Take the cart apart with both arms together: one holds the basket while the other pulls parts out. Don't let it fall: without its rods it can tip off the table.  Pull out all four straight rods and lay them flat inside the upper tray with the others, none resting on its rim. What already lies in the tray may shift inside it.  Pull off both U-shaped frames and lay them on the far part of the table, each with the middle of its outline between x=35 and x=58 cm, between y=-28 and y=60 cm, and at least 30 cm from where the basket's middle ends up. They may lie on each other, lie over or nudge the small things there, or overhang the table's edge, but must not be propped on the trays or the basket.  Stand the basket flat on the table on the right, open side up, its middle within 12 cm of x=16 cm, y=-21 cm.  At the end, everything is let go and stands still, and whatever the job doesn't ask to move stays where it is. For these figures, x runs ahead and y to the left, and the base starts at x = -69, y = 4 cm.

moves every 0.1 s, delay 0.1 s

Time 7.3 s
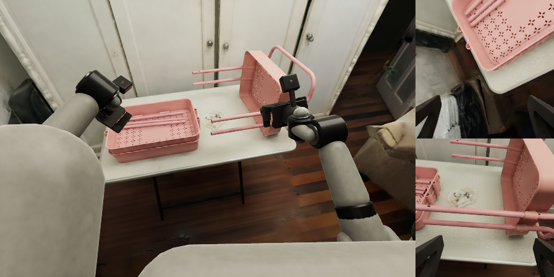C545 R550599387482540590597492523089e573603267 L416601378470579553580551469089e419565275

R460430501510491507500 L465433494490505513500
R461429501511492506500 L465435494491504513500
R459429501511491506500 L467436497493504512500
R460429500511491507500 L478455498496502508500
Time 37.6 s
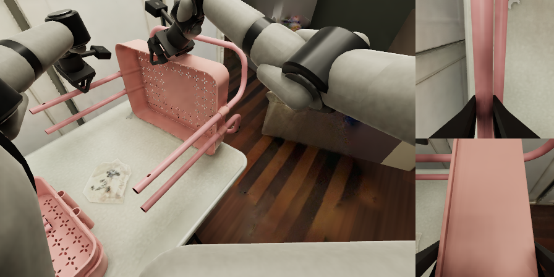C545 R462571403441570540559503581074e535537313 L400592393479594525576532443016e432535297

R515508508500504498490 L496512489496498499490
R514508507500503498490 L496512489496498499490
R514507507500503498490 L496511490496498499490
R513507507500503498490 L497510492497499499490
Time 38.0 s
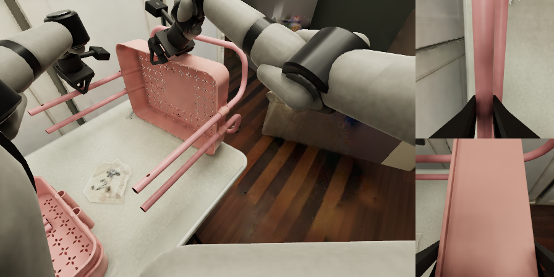C545 R462571404441570541560503580074e535537313 L399592392478595524576532444016e432535297

R513507507500503498490 L499509494
R513508506500503498490 L499507496
R513508506500503498490 L500507497
R512507507500503498490 L500506497
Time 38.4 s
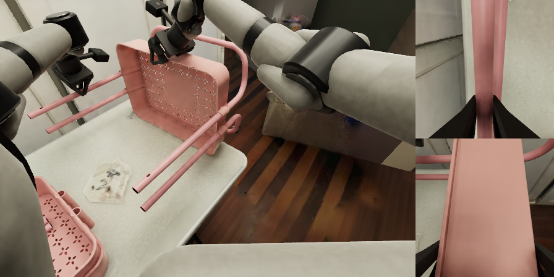C545 R463571404441570541560503580074e535537313 L398593391479595523577531444016e432535297

R512507507500503498490 L499505497
R513508506500503498490 L500505497
R513508506500503498490 L500505497
R512507506500503498490 L500505497
R512507506500503498490 L500505497
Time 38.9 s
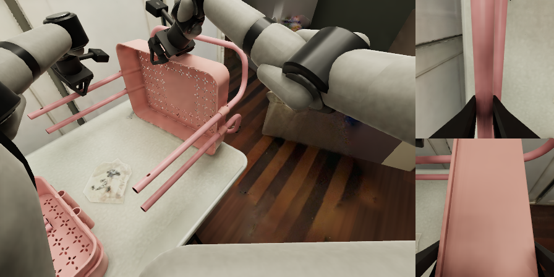C545 R463571404441570541560503580074e535537313 L398593391479595523577531444016e432535297

R512507506500503498490 L500505498
R512507507500503498490 L500505498
R513507507500503498490 L500505497
R513508506500503498490 L500505497
R512508506500503498490 L500505498
R512507506500503498490 L501505498
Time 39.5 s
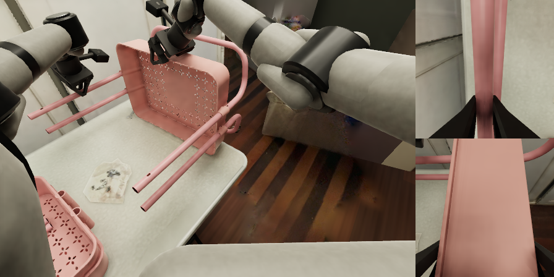C545 R463571404441570541560504580074e535536313 L398593391479595523577531444016e432535297

R512507506500503498490 L499501499
R512507506500503498490 L498497500
R512507506500503498490 L490496489
R512507506500503498490 L482495479
R512507506500503498490 L471496466
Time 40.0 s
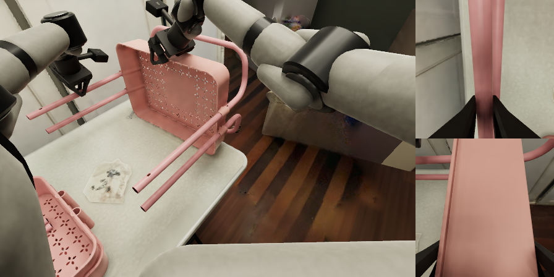C545 R463571404441570541560504580074e535537313 L397593389480596521576529442016e430535295

R512507506500503498490 L467495461500499501490
R512507506500503498490 L475494456499500500490
R512507506500503498490 L478489454500499499490
R512507506500503498490 L483488446500499497490
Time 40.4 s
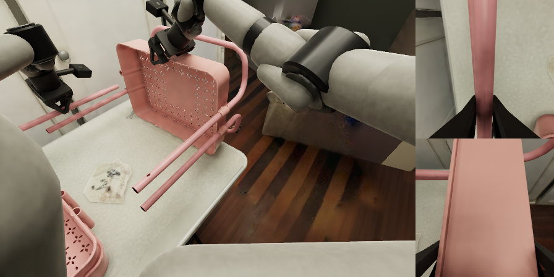C545 R463571404441570541560503580074e535536313 L391597371484597516577523440016e418531280

R512506506500503498490 L484490438499500497490
R512499506500503498490 L483492433498500497490
R512491506500503498490 L484493434498500496490
R511488505501502498490 L486492436499500496490
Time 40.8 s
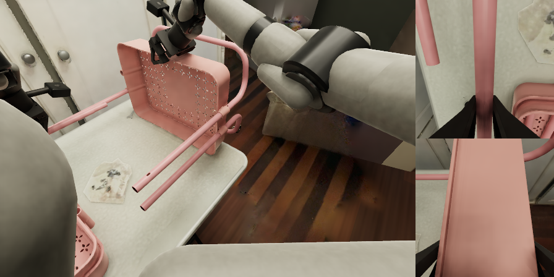C545 R463571404441570541560504580074e535536313 L389598348491599511577513438016e412522263

R507487503501502498490 L487492436499501496490
R505487503502501499490 L488493436498501496490
R505487503503502499490 L487491438499501496490
R504488503504502499490 L489491439499501496490
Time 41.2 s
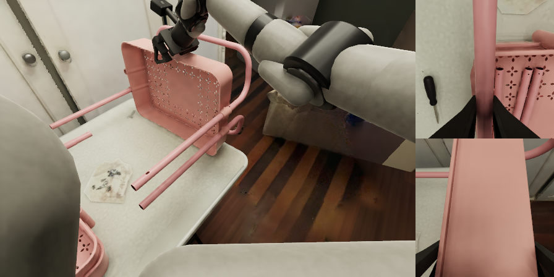C545 R466571405443571541562505578074e535535313 L387601319501600503577501436016e414511244

R503488504504501500490 L490493437498501496490
R501491503503500500490 L491493438498501495490
R501494503503500501490 L490494438498501496490
R501498503503500501490 L489496440499501497490
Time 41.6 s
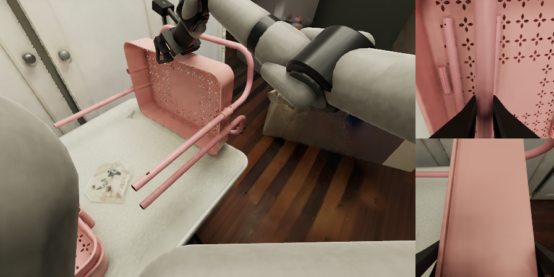C545 R467572405444571543563503578074e537537313 L386602288513599495575486435016e421503228

R501501503 L489499442499501497490e518486484
R501501503 L489508461499501498490e508493497
R502501503 L489518475
R502501503 L495530495
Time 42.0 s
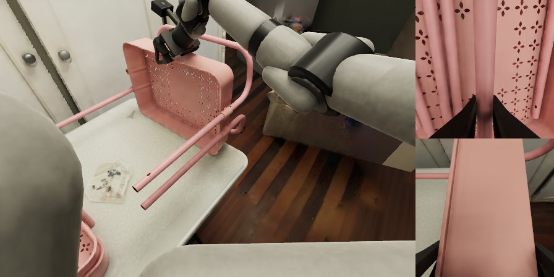C545 R466572405444570544563502578074e538538314 L384606265520597490573478435016e426499224

R502501503 L497536507503502502490
R502501503 L496536513503502501490
R502501503 L497533513503501501490
R502501503 L496521512503501502490
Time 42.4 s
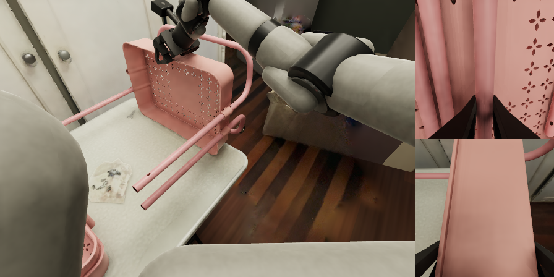C545 R466572405444570544563502578074e538538314 L384620263520597489573477435016e421504229

R502500503 L497510512504501502490
R502501503 L495501512504501502514
R502501503 L494498512504500502511
R502501503 L496497512504501502510
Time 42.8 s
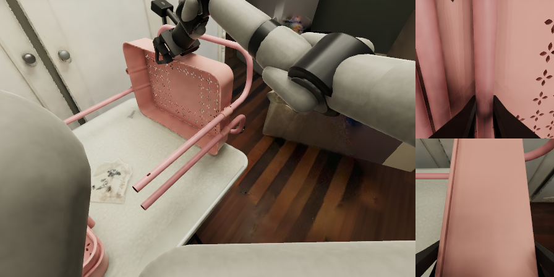C545 R466572405444570544563502578074e538538314 L384625263520597488573477435020e419507233

R502500503 L496497512504501502500
R502501503 L496497512503501502500
R502501503 L495497511503501502500
R502501503 L497498509
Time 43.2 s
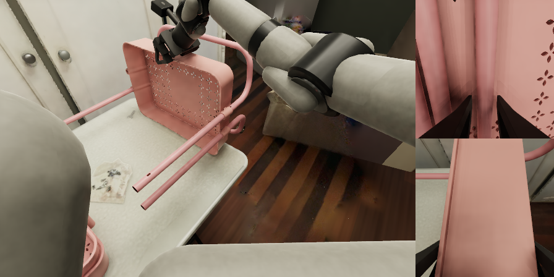C545 R466572405444570544563502578074e538538314 L384625263520597489573478435025e419507233

R502501503 L498499507
R502501503 L499499505
R502501503 L499500503
R502501503
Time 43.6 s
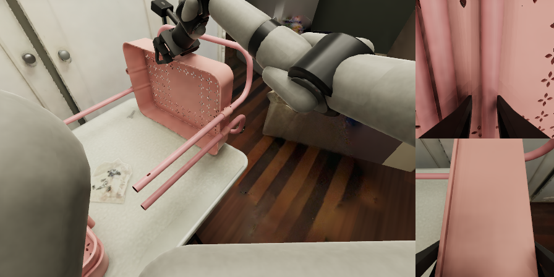C545 R466572405444570544563502578074e538538314 L384624265519598490573480434025e419507233

R502501503
R502500503
R502501503
R502501503
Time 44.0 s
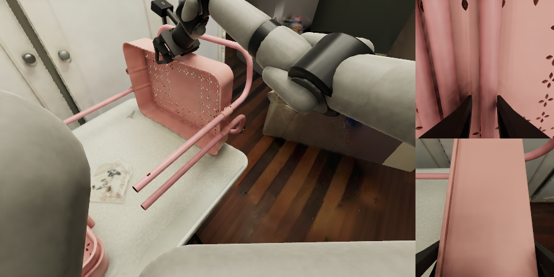C545 R466572405444570544563502578074e538538314 L384625265519598491573480434025e419507233

R502500503
R502501503
R502501503
R502500503
R502500503 L500495499
R502501503 L500490499
R502501503 L501469499
R502501503 L500451497
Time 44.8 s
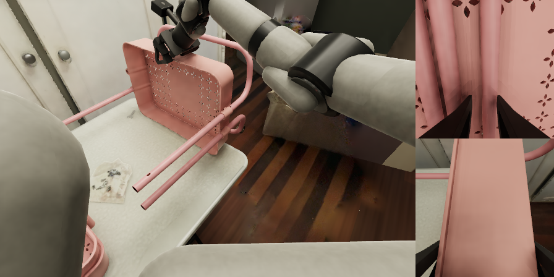C545 R466572405444570544563502578074e538538314 L384622266519598491572480433025e420505231

R502501503 L509440508501498499506
R502501503 L520442515501497497506
R502500503 L537456529501497494508
R502501503 L545467536501495493505
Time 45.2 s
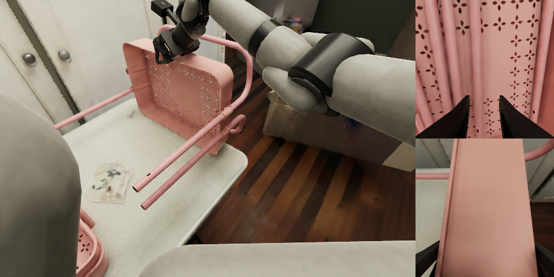C545 R466572405444570544563502578074e538539314 L390600272521597492572479434031e427498221

R503501503 L552475539500496492507
R502501503 L552477540501497492505
R502501503 L552478542501497492506
R502501503 L554479542500497492500
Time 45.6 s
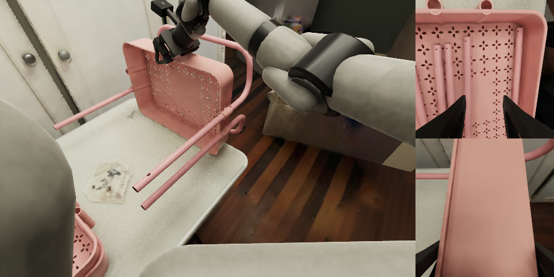C545 R466572405444570544563502578074e538539314 L405590287528596495574475438038e428498220

R502501503 L554480542500498492506
R502501503 L555483540501499491505
R503501503 L556491536501498492507
R503501503 L557497533501498493505
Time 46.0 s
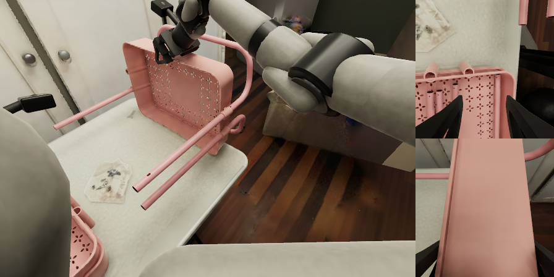C545 R466572405444570544563502578074e538539314 L428581306539592499574468441045e421502228

R502501503 L560502529500499493500
R503501503 L559503528501499493500
R503501503 L559504528501498493500
R503501503 L556504528500497493500
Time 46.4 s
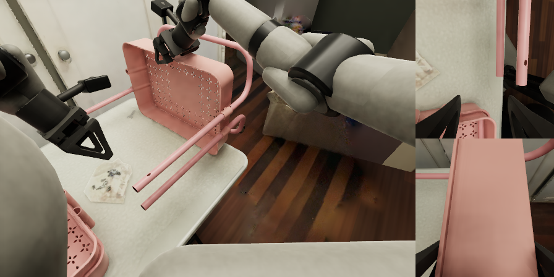C545 R466572405444570544563502578074e538539314 L450581319547588502573462443048e415508242

R502500503 L557503528500498493500
R502501503 L558503528501499493500
R503501503 L554503526500499493500
R503501503 L551504523500498493500
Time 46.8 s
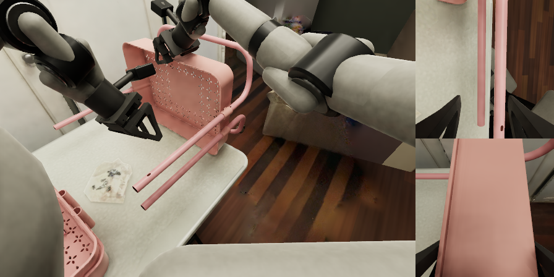C545 R466572405444570544563502578074e538539314 L469581330553585506572458445048e413515257

R503501503 L534504515500499495500
R502501503 L520502507
R503501503 L507501503
R503500504 L503501501
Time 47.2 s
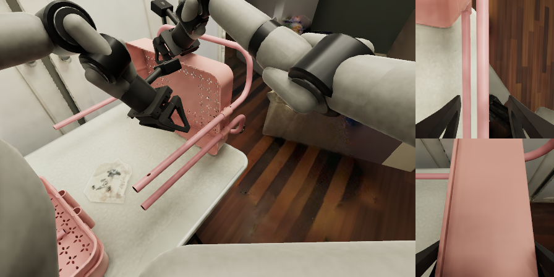C545 R466572405443570544563502578074e538539314 L483582337558581507570454446048e415520268

R503501504 L502501499
R503501503
R502501503
R503501503
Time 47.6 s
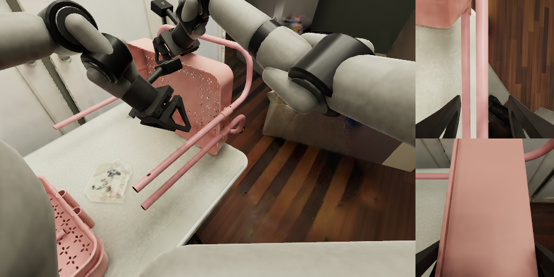C545 R466572405443570544563502578074e538539314 L484582337558581507570454446048e415520268

R503501503
R503501504
R503501504
R502501503
R502501503
R502501503
R502501503
R503501503 L501502500
R503502503 L502504501
R503503504 L508513502
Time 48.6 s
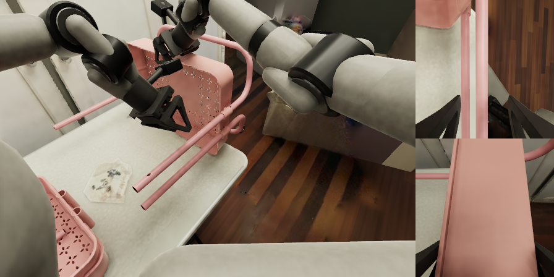C545 R466572405443570544563502578074e538539314 L484583337558581507570454446048e415521269

R503505503 L513520502
R502506503 L516524501
R503507504 L516524502
R503507504 L511516502
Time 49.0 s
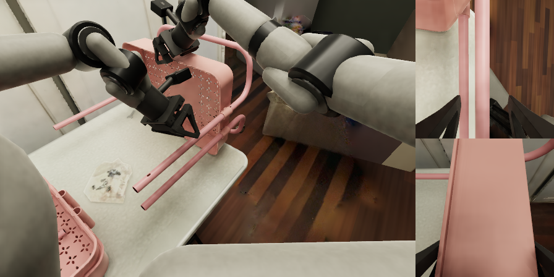C545 R466572405443570544562502578074e538539314 L488588338558581507570454446048e416523272

R503507503 L507510500
R503508503 L501504501500500501460
R503508504 L500503501500500501460
R504508504 L499502500500500500464
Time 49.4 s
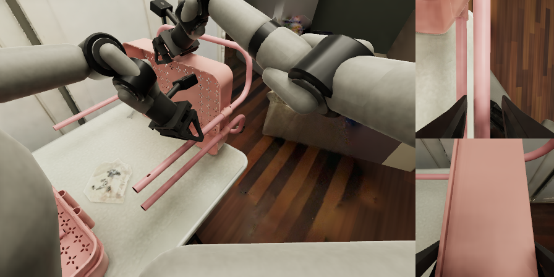C545 R466572405443570544562502578074e538539314 L491592339558581507570454446035e417526275

R504507504 L500501498499500500484
R504507504 L500501498499500500484
R504507504 L500501498499500500484
R504508504 L500502498
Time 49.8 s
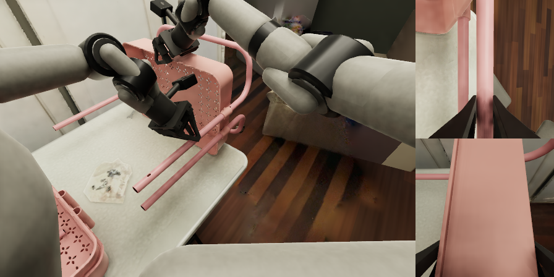C545 R466572405443570544562502578074e538539314 L491592339558581507571454447016e417526275

R504508504 L501501498
R504507504
R504507504
R504508504
R504507504
R504508504
R504508504
R504507504
R504508504
R504508504
R504507504
R504507504
R504508504 L498501498498500498490
R504507504 L497500496496500496490
R504507504 L495499492493500492490
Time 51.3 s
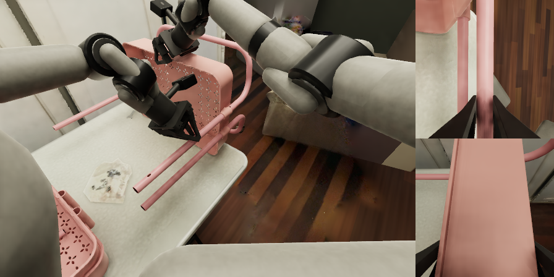C545 R466572405443570544562502578074e538539314 L491592339559580506571452448016e417526275

R504508504 L492498489491501491490
R504507504 L490498486490501490490
R506508505 L491499484490501490490
R506508505 L495499493494499491490
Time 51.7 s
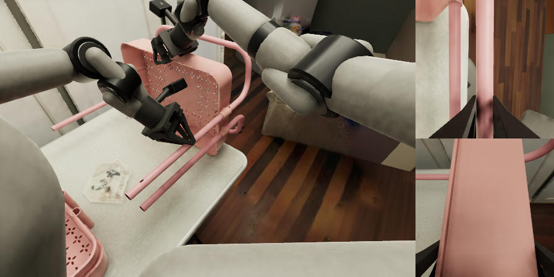C545 R465572404443570543562502578074e538539314 L488592335569573497564438454016e415527273

R506508505 L496498496496500493490
R507508505 L497498499498500496490
R507508505 L499498501
R506508505 L500498502
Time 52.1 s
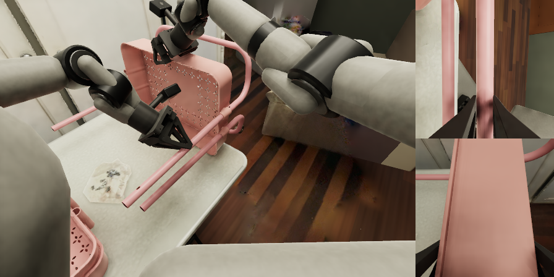C545 R465572404443570543562502578074e538539314 L487593332574567493559431458016e414528271

R506507505 L500497502
R506508505 L500497503
R506508505 L500497503
R506507505 L500498502
R506508505 L500498502
R506508505 L500498502
R507508505 L501499502
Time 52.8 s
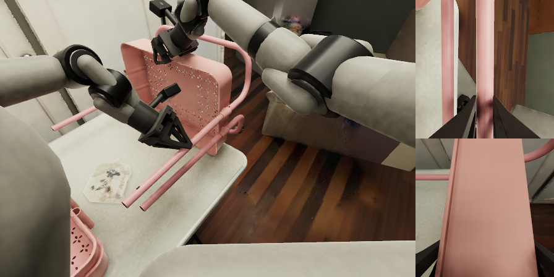C545 R465571404443570543562502578074e538539314 L487592332574567493558430458016e414527271

R506508505
R506508505
R507507505
R507508505 L500501500
R506508505 L499502499502499500490
R507508505 L491502487
R506508505 L481501476
R507508505 L472500468
